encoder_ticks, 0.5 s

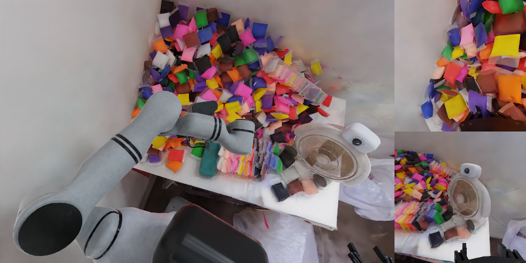R joints -20 100 -23 -100 -91 -106 118, 230 -430 208, 75 28 -60, 37 -93 3, 64. L joints -85 -106 150 56 110 109 -293, 320 223 110, -1 66 -75, 71 -52 -47, 13. Camera 130 37 796, 31 17 -94, 47 -88 -1
1824,3187,1785,913,1011,842,3393,64,1077,846,3751,2681,3303,3291,-1285,13

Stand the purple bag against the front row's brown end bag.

1824,3187,1785,913,1011,842,3393,64,1043,871,3698,2638,3256,3296,-1192,0
